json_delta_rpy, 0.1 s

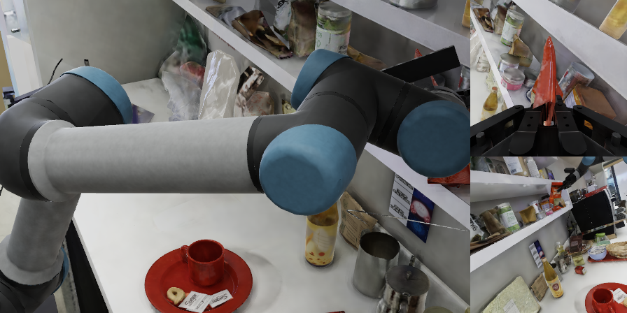R 698 -242 637, 66 68 -31, 74 -52 43, 6. Camera 111 -800 1020, 37 76 -53, 90 -43 0

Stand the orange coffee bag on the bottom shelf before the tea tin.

{"arm": {"position": {"x": 1.7, "y": 0.1, "z": -2.0}, "grip": 0.00}}
